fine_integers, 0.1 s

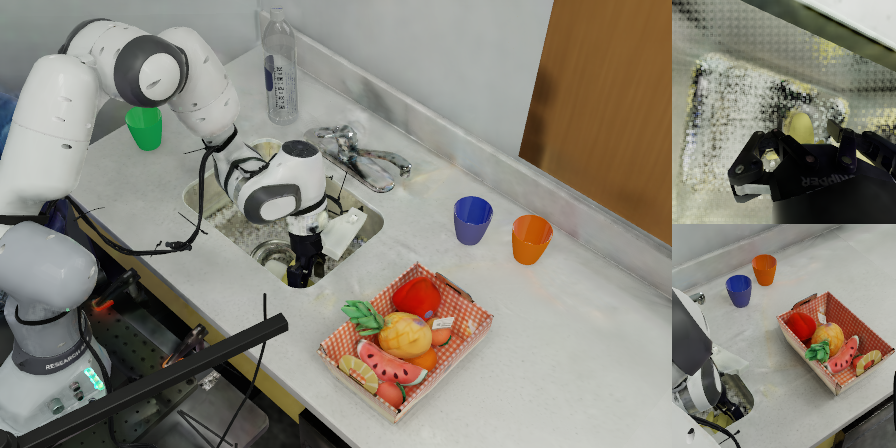R 479 -136 -112, -11 -17 -98, -95 -28 16, 76. Camera -265 -872 1288, 49 44 -75, 67 -74 0
47856,-13628,-11210,23583,-17455,182,7594

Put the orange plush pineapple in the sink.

47824,-13541,-10402,23571,-17448,173,5770
